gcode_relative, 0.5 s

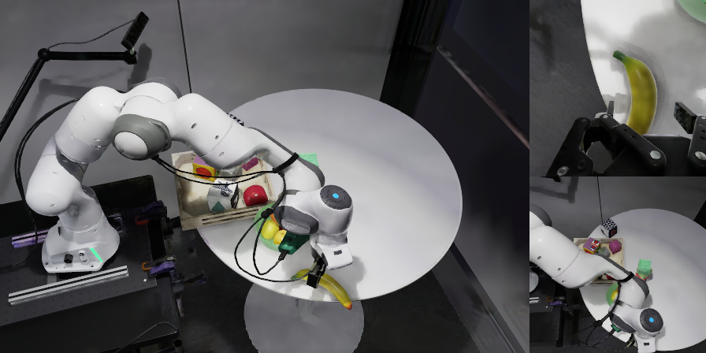R 602 -309 43, -3 0 -100, 69 72 -2, 76. Camera 282 -898 1222, 17 63 -76, 96 -27 0

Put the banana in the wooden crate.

G91 G1 X0.0 Y0.6 Z-5.0 A0.2 B-0.2 C0.2 S75.6
